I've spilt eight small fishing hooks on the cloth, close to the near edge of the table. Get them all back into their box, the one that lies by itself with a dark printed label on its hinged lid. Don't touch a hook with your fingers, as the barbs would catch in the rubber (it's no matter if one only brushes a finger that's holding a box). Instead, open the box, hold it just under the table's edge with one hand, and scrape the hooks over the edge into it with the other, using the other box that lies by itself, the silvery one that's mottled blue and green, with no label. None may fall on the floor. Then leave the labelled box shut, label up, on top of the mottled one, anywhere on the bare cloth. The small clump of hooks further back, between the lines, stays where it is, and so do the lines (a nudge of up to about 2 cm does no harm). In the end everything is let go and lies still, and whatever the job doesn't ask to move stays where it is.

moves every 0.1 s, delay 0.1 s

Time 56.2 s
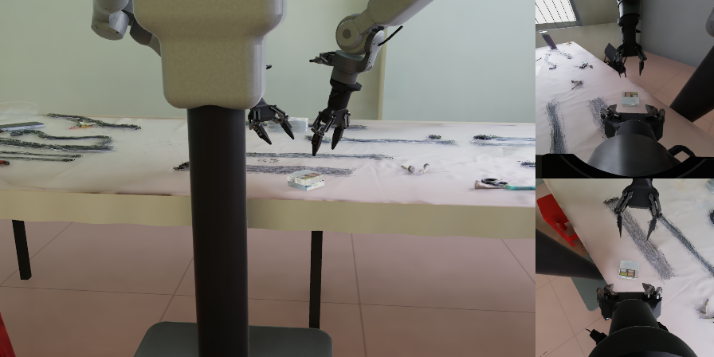C518 R533590595477596517561501579088e608461539 L509590622551564443426499433088e392507639

R502495497500498499500
R501496498
R501498499
hold
hold
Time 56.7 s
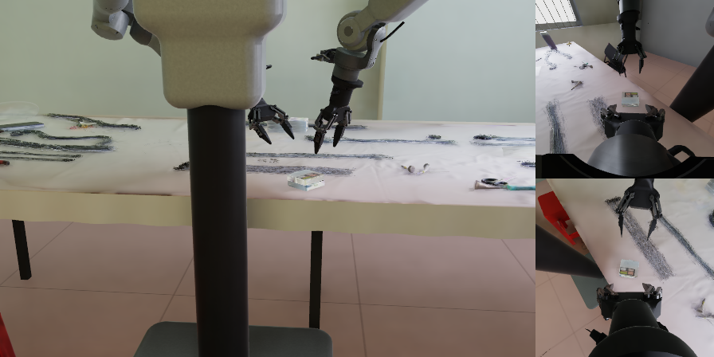C518 R534589594478596516560500580088e607459537 L509590622551564443426499433088e392507639

hold
hold
hold
hold
hold
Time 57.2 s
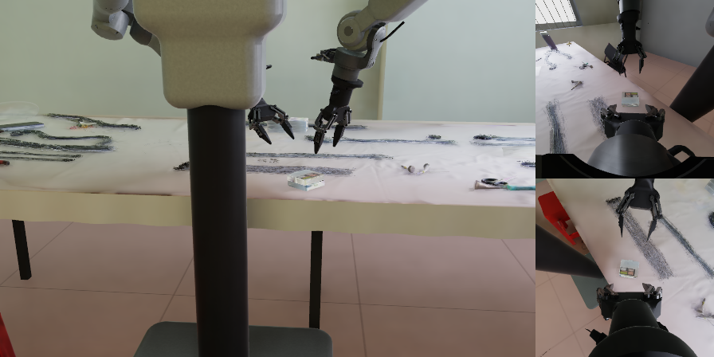C518 R534589594478596516560500580088e607458537 L509590622551564443426499433088e392507639

hold
hold
hold
hold
hold
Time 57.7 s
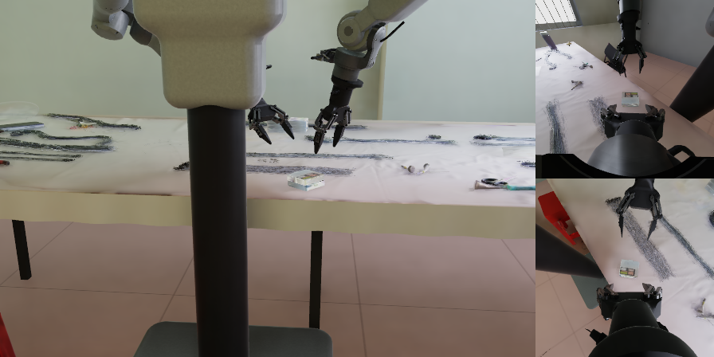C518 R534589594478596516560500580088e607458537 L509590622551564443426499433088e392507639

done
